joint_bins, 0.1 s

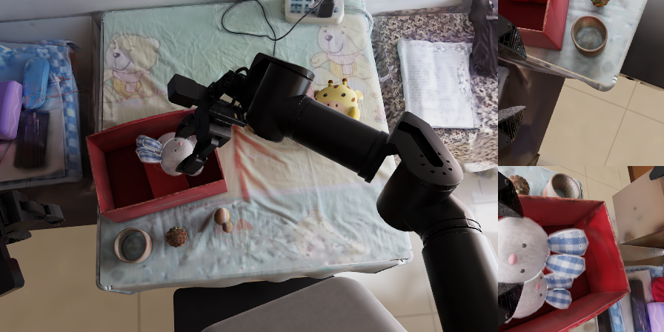R joints -71 -6 80 -61 -39 36 54, 459 163 140, -21 66 -72, 97 6 -23, 68. L joints -88 93 -93 -109 -17 -51 -74, 312 416 211, 0 1 -100, -34 94 1, 55. Camera 179 25 992, 28 -2 -96, -9 -100 0

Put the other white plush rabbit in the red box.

132 131 124 134 137 125 131 76 128 128 128 128 128 128 128 154
